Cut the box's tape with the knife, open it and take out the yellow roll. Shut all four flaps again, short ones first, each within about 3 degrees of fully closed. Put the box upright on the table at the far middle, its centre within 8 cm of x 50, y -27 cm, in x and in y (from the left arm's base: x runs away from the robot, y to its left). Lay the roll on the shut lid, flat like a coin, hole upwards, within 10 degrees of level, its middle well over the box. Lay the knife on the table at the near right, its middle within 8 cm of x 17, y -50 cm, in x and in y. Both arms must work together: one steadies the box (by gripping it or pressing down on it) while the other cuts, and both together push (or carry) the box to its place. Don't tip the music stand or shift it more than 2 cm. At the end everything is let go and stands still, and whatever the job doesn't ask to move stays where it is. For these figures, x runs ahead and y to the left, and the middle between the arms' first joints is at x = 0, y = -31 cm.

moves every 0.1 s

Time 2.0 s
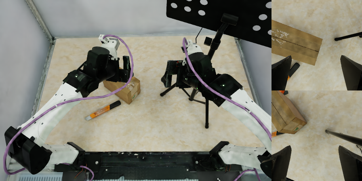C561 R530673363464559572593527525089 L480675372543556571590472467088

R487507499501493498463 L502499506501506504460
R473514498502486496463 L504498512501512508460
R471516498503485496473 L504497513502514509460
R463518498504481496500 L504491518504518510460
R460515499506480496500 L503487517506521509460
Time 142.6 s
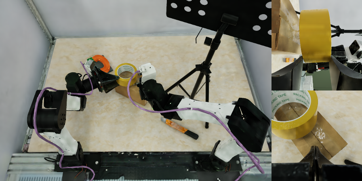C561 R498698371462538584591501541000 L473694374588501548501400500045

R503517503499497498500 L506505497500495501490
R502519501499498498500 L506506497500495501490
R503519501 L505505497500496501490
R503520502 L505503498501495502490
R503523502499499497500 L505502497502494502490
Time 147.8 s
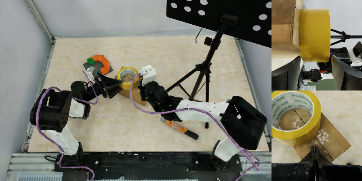C561 R498702372459535584590501544000 L476700372582501557502400499055

R503507498498500497500 L500501500499500500515
R503508498498500497500 L500501500499500500515
R503507498498500497500 L500501500499500500512
R503507498498500497500
R503507498498500497500
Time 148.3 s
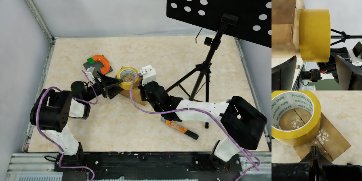C561 R498702372459535584590501544000 L476700372582501557502400500070

R503507498498500497500
R503507498498500497500
R503508498498500497500
R503507498498500497500
R503507498498500497500
R503508498498500497500
R503508498498500497500
R503507498498500497500
R503507498498500497500
R503507498498500497500
R503507498498500497500
R503508498498500497500
R503508498498500497500
R503507498498500497500
R503507498498500497500
R503508498498500497500 L489499493
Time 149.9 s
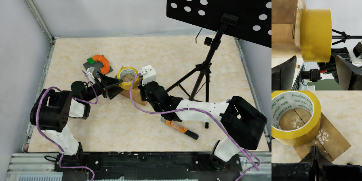C561 R498702372459535584590501544000 L476700372582502557502400501070

R503507498498500497500 L479498486
R501502499498500497500 L478505483496497503460
R500496501498500497500 L482510486493493507460
R497490488498502497500 L492520489489490511460
R494483475498504498500 L494531492485487514468
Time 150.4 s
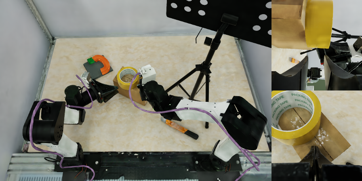C561 R498702371460538584590500543000 L470701366579509561506400507019

R488487465498511499500 L495540498481484516473
R481492457498517500500 L495545501479483517489
R481493467499516503500 L494539504483486514500
R485508480500519504500 L492538506483485514500
R490521492500522506500 L492536509483484515500
